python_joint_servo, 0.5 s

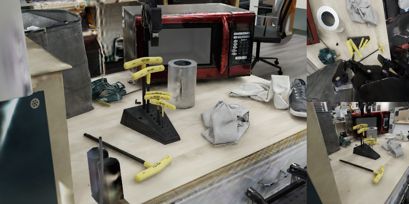R joints 11 4 5 -102 3 103 -52, 545 168 272, -6 3 -100, -91 41 7, 88. Camera -276 772 533, 74 -55 -40, -60 -80 0
arm.servo_j([0.188, 0.077, 0.089, -1.784, 0.054, 1.806, -0.905])
arm.gripper.move(0.088)

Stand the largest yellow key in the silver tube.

arm.servo_j([0.154, 0.221, 0.085, -1.587, -0.013, 1.801, -1.261])
